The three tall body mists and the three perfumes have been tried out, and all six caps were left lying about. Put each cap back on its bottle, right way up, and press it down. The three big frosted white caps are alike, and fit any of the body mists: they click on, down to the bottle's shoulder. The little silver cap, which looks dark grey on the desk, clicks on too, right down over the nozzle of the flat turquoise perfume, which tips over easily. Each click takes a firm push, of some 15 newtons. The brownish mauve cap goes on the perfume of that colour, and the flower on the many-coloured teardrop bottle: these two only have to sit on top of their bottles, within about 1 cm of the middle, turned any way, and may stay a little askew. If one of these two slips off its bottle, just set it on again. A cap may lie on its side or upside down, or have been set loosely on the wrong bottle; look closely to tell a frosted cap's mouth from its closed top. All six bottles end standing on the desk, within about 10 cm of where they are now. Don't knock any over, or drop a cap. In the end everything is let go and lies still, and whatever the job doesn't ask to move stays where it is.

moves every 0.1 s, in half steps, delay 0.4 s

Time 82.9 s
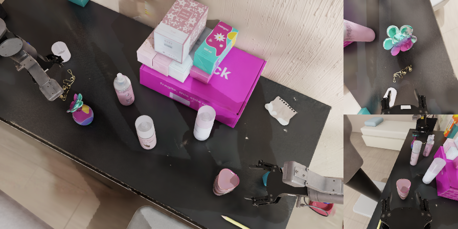C569 R549713286420557519523501597070e613667194 L407735377507598520419517444069e387654287

L501510535516530516500
L502510537516530516500
L500510536515526514500
L500510530513520508500
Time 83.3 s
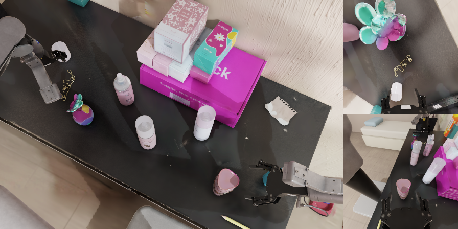C569 R549713286420557519523501597070e613667194 L406736385498595531407510465069e389653290

L498508524511516507500
L496506518506510506500e510488509
L499506515505508503500e510488511
L498500518505506503500
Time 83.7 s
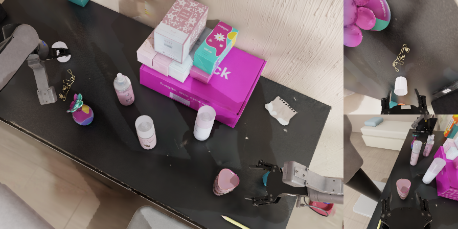C569 R549713286420557519523501597070e613667194 L407738393497590543401504485069e390652292

L496500514505506503500
L499500515505506503500
L496504512503506503500
L498504511503506503500
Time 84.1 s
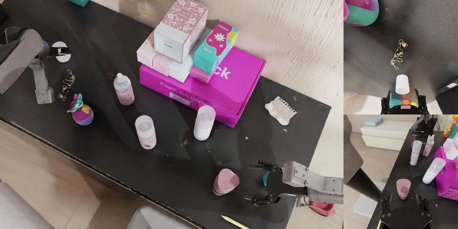C569 R549713286420557519523501597070e613667194 L406739396498589546400502491069e391651293

L498504507
hold
hold
hold
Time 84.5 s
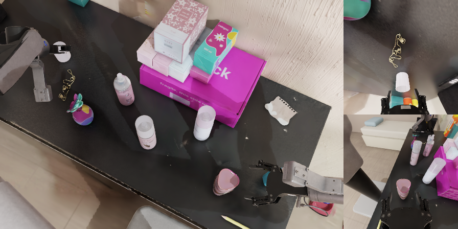C569 R549713286420557519523501597070e613667194 L407739399499587549400501496069e392651294

hold
L498514507
L498528513
L496538514
L496538512
L495532510
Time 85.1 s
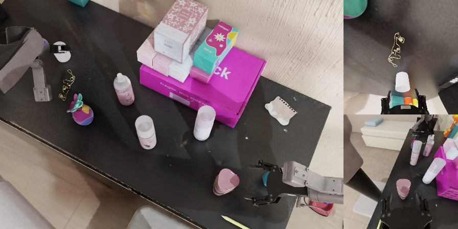C569 R549713286420557519523501597070e613667194 L406740400499587550400501496069e394651296

L496526508
L497518505e520494514
L499514504e520492514
L496508508
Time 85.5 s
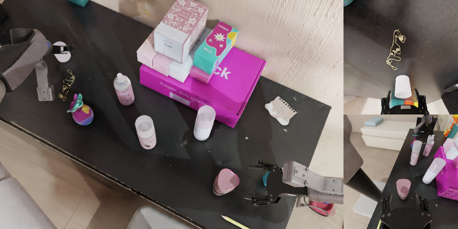C569 R549713286420557519523501597070e613667194 L406746403499587550400501496069e398652300

L498508507
L497512505
L499514504
L499512504
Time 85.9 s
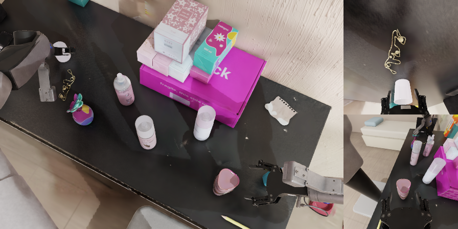C569 R549713286420557519523501597070e613667194 L406749404499587549400500496069e401652303

L501508502
hold
hold
hold
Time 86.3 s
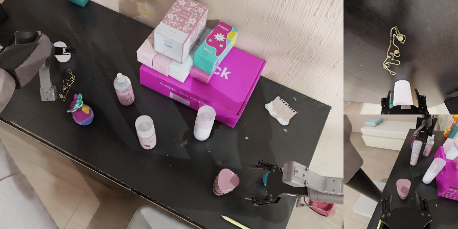C569 R549713286420557519523501597070e613667194 L406752405498587549400500496069e403653304

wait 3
L500500500500500500460
L500500500500500500460
L500500500500500500460
L500500500500500500460
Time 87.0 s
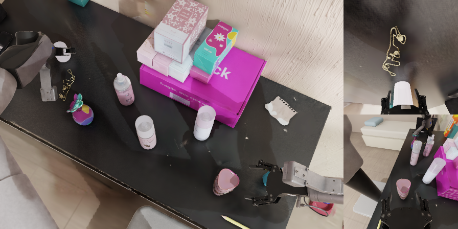C569 R549713286420557519523501597070e613667194 L406752405498587549400500496069e404653304

L500500500501500502460
L500500500500500500460
hold
hold
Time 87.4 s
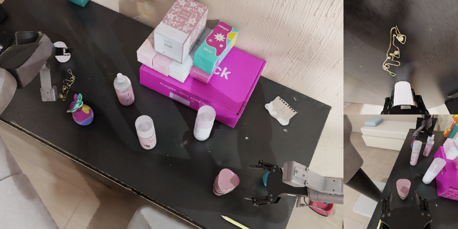C569 R549713286420557519523501597070e613667194 L406752405498587549400500496049e404653304

hold
hold
L496478493498494501490
L493454485494488500490
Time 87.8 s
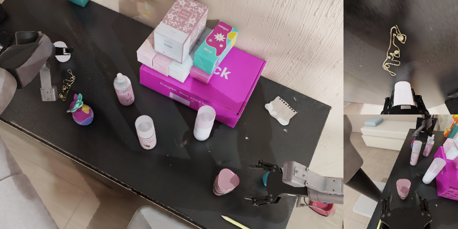C569 R549713286420557519523501597070e613667194 L406752405498587550400500496049e403653304

L488436472489478498490
L484434459486472496490
L483440455485468492490
L483444457485468492490
L485448461485468492490
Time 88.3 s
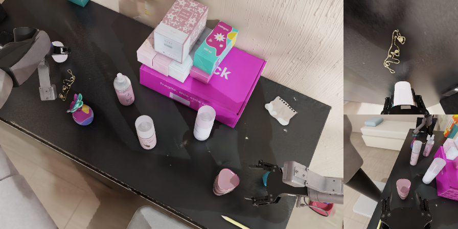C569 R549713286420557519523501597070e613667194 L403746401493590544401498487049e400651302

L485452461484468491490
L483456463484468491490
L480458465484468491490
L482462466486468490490
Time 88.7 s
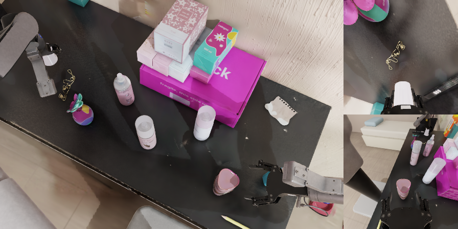C569 R549713286420557519523501597070e613667194 L400735391488595529407499464049e396647297

L480464467486466490490
L481466464487466487490
L482466466487466487490
L483468463489466485490
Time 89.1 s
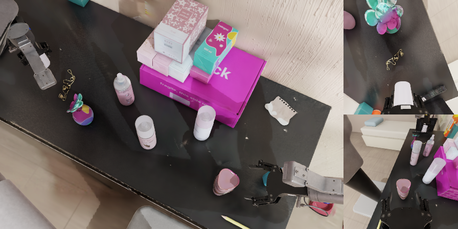C569 R549713286420557519523501597070e613667194 L397728382490598514417499444049e394646296

L484470465489466485490
L479472463489466487490
L474470462490466491490
L477474457491466486490
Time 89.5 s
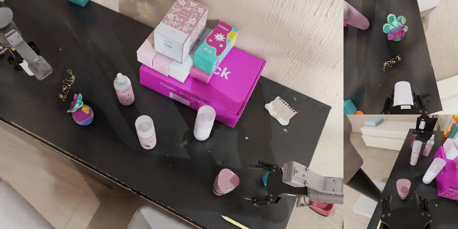C569 R549713286420557519523501597070e613667194 L395722374498600502433501426049e393643294

L479478456491466486490
L481482456491466486490
L485482455493468485490
L485486455494466483490
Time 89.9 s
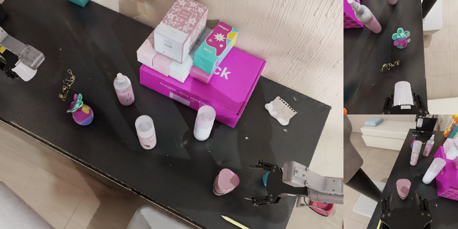C569 R549713286420557519523501597070e613667194 L393717366511599496453501412049e394635291

L489488455494466481490
L490490453496466482490
L490492451498466482490
L495494453499466479490
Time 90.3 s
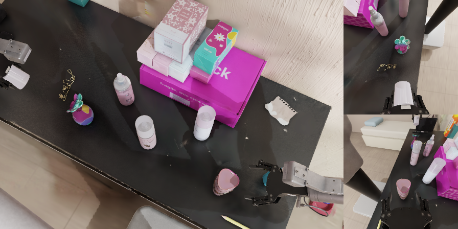C569 R549713286420557519523501597070e613667194 L391714357525597495476501403049e392628285

L495498453500468481490
L497504453502468480490
L498508450502466480490e484482440
L501518453502466482490e484488442
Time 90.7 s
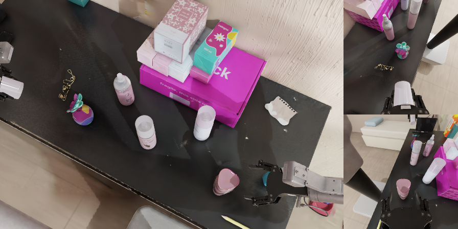C569 R549713286420557519523501597070e613667194 L390712348539592500500500400049e389624276

L508524461504466480490
L514534474506466479490
L517544488506466481490
L522546501506468481490
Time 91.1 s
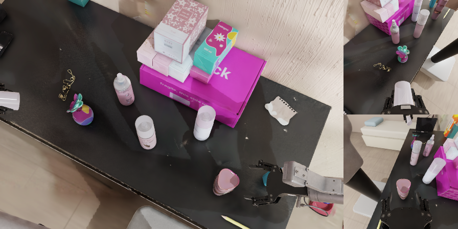C569 R549713286420557519523501597070e613667194 L390714339550586513523501403049e386620266

L522548509507468483490
L523548518509468482490e482530491
L524548521511468482490e482534496
L527548529511468482490
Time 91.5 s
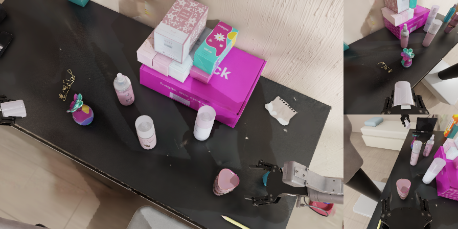C569 R549713286420557519523501597070e613667194 L393721338556577530547501412049e384621261

L527550529511470483490
L527554531514470485490
L529556530514468485490
L528556526511472488490
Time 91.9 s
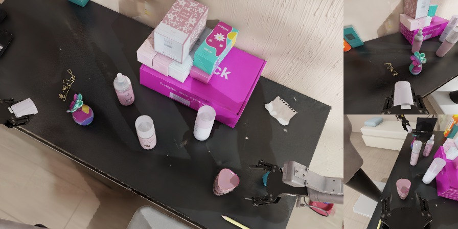C569 R549713286420557519523501597070e613667194 L397730343554568550567501425049e381626261

L526548521508480491490
L521538518508484491490
L516530516506488494490
L511528507503492497490
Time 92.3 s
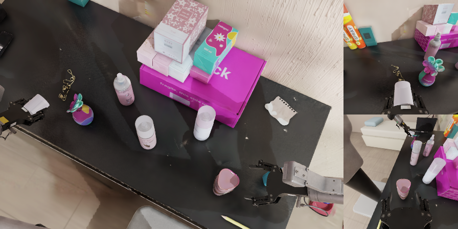C569 R549713286420557519523501597070e613667194 L401741350547557568582502442049e379634265

L504524505
L503522503501496497490
L501516504
L503516501502498499490
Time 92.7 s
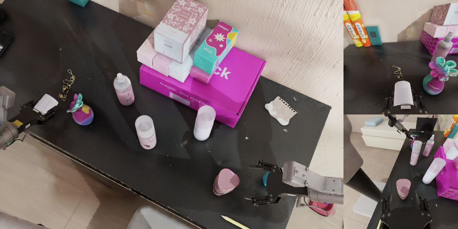C569 R549713286420557519523501597070e613667194 L404747354542551575587501450049e379641269

L501514502502496499490
L503516501
L501514502
L498510501
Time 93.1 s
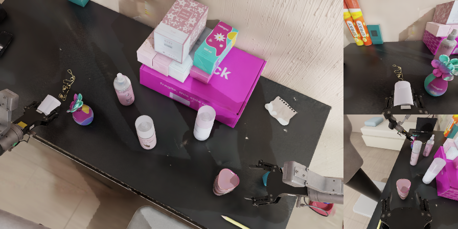C569 R549713286420557519523501597070e613667194 L404750355541550576588500452049e379644271

L499506498
hold
hold
hold
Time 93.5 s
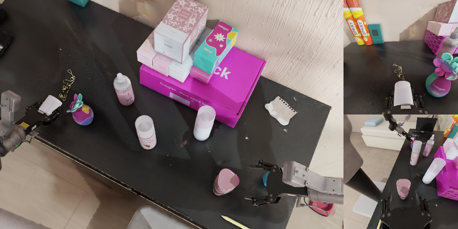C569 R549713286420557519523501597070e613667194 L405752355541550577588500453049e379646272

L500502500500498500522
L500502500500498500522
L502502499500500500519
L502500499500500500505
hold
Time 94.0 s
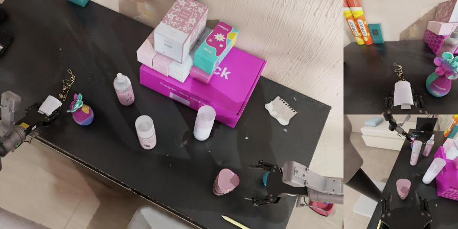C569 R549713286420557519523501597070e613667194 L404752355540550577589500454050e379646272

hold
hold
L498500501493500504500
L498500501485500507500
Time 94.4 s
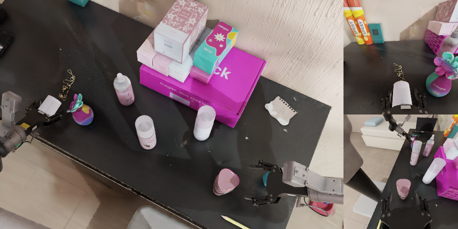C569 R549713286420557519523501597070e613667194 L405752355540550577589500454069e379646272

L499492504479500512500
L501492504474500515500
L503488508472500516500
L504488507471500514500
L505488509473500513500
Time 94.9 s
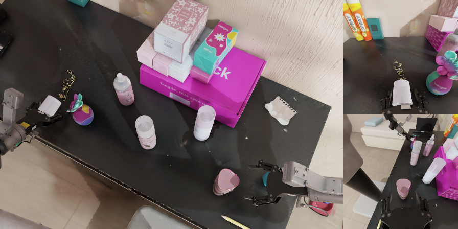C569 R549713286420557519523501597070e613667194 L404754354537560571589500454069e379643270

L504490507474500515500
L504492507474500515500
L505492509473500513500
L505494509471502514500
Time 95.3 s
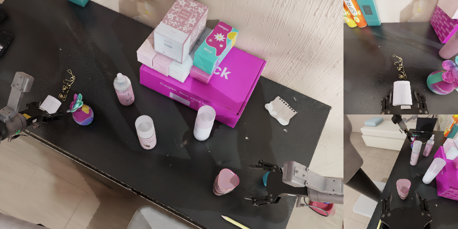C569 R549713286420557519523501597070e613667194 L404753354528578555589500454069e379639268

L507496508471502514500
L507496508473500513500
L506498506471500514500
L507498508471500514500
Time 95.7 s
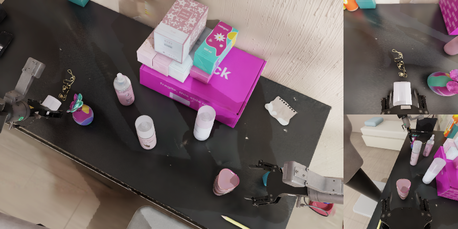C569 R549713286420557519523501597070e613667194 L403753353518592536589500454069e379641270

L512498511473500513500
L511500509478500510500
L513500508483498506500
L508498506491498503500
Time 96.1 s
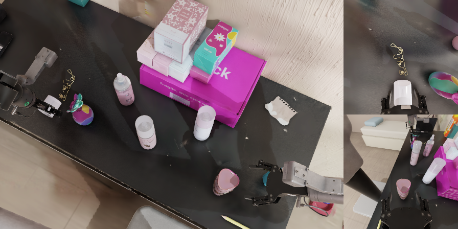C569 R549713286420557519523501597070e613667194 L403753352506599514589501454069e380649275

L508498506
hold
hold
hold
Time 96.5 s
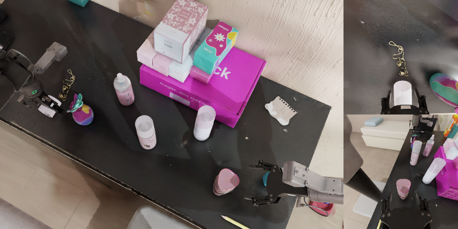C569 R549713286420557519523501597070e613667194 L404754353500600502589501453069e382658281

hold
hold
hold
L500500500500500500460
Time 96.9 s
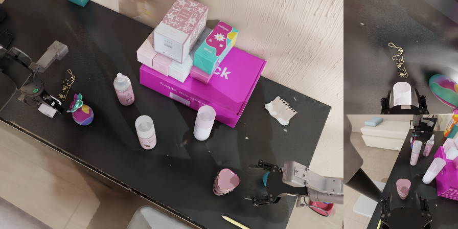C569 R549713286420557519523501597070e613667194 L404754353500600502589501454069e383658281

L500500500500500500460
L500500500500500500460
L500500500500500500460
L500500500500500500460
L500500500500500500460
hold
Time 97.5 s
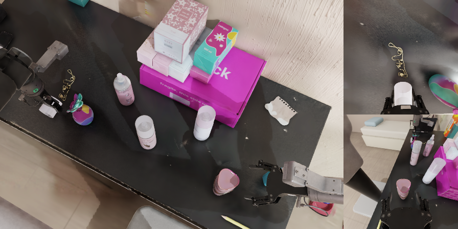C569 R549713286420557519523501597070e613667194 L404754354500600502589501454048e383659281

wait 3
L502476499504500499490
L503452497507500496490
L504442499520500491490
L506446500533500485490
L499456490535500486490
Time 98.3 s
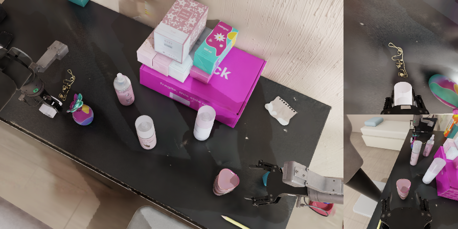C569 R549713286420557519523501597070e613667194 L405753353501600502589500454048e382656280

L497464486533500487490
L502466487533500485490
L502466489532500483490e502442442
L502468489532500483490e503452446
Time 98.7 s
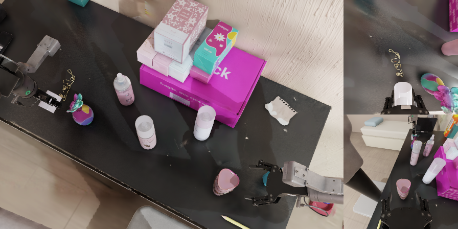C569 R549713286420557519523501597070e613667194 L407742354511597522589500454048e379644270

L502472489532500483490
L504474488532498483490
L505472490534498482490
L505472490534500482490
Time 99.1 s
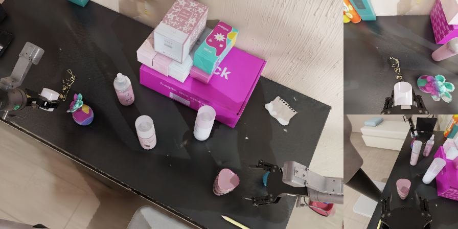C569 R549713286420557519523501597070e613667194 L408735353523586545588500453048e378633258

L503472490532500483490
L506472492532498483490
L508472493533498480490
L508472493533500480490
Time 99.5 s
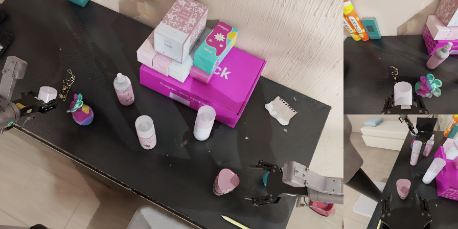C569 R549713286420557519523501597070e613667194 L410728352534568565588500453048e378629250

L511474494534500482490e497512516
L511472496534498482490e497514528
L513478494530500481490
L516474497530500481490
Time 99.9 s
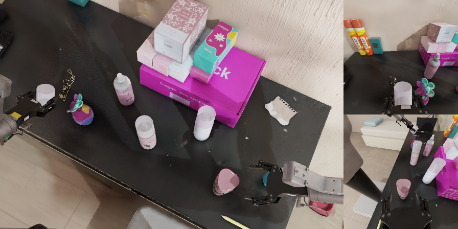C569 R549713286420557519523501597070e613667194 L412722351542545579588500453048e377631248

L520468502534500482490
L534462512530500483490
L547460520525500485490
L557462531514500491490
